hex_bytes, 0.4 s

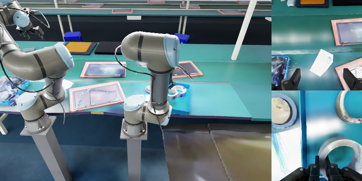R 208 784 1057, 0 100 0, 97 0 -24, 14. L -666 444 1187, 2 87 49, 100 0 -5, 87. Camera 881, 0 59 81, 100 0 0

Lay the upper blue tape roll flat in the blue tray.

64AA7999D800800800FFF800800800800800800008
